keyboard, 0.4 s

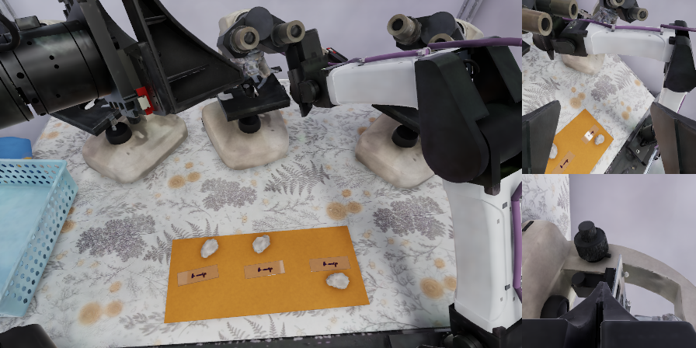R 232 396 569, 73 20 66, 24 -97 3, 0. L -58 173 261, 77 10 63, 59 -49 -64, 87. Camera 571, -1 79 61, 100 1 0

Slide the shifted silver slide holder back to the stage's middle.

R> d6 r1 s9 e3
